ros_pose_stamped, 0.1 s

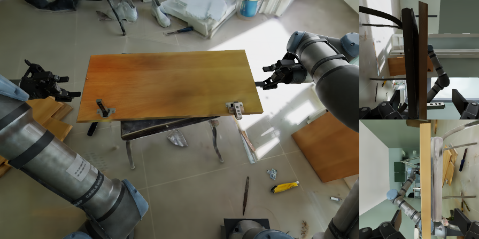R 571 -313 469, -11 99 -1, -1 -1 -100, 87. L 519 383 471, 7 -100 0, 0 0 100, 87. Camera 104 2 1027, 45 -1 -89, 0 -100 1
right_pose: {position: {x: 0.5710, y: -0.3127, z: 0.4691}, orientation: {x: -0.708, y: -0.036, z: 0.040, w: 0.704}}
right_gripper: {position: 0.0871}
left_pose: {position: {x: 0.5186, y: 0.3834, z: 0.4706}, orientation: {x: 0.707, y: 0.024, z: 0.022, w: 0.707}}
left_gripper: {position: 0.0872}

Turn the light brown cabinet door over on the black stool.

right_gripper: {position: 0.0835}
left_pose: {position: {x: 0.5186, y: 0.3820, z: 0.4705}, orientation: {x: 0.707, y: 0.023, z: 0.021, w: 0.706}}
left_gripper: {position: 0.0836}
